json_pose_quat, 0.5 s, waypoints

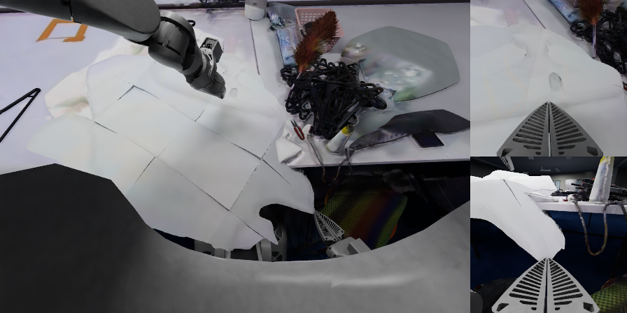R 61 -282 -88, 88 34 -32, 36 -93 0, 0. L 437 82 161, 48 -21 -85, -41 -91 0, 0. Base. Head 0 60. Camera -110 26 653, 50 1 -87, 0 -100 -1
{"right": {"position": [0.061, -0.282, -0.088], "rotation": [0.108, -0.799, -0.146, -0.573], "gripper": 0.000}, "left": {"position": [0.437, 0.082, 0.161], "rotation": [0.055, 0.941, -0.200, 0.269], "gripper": 0.000}, "base": [0.000, 0.000, 0.000], "head": [0.000, 1.042]}

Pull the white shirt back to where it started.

{"right": {"position": [0.076, -0.272, -0.113], "rotation": [0.103, -0.815, -0.138, -0.553]}, "left": {"position": [0.437, 0.080, 0.161], "rotation": [0.058, 0.940, -0.200, 0.271]}, "base": [0.000, 0.000, 0.001], "head": [0.000, 1.035]}
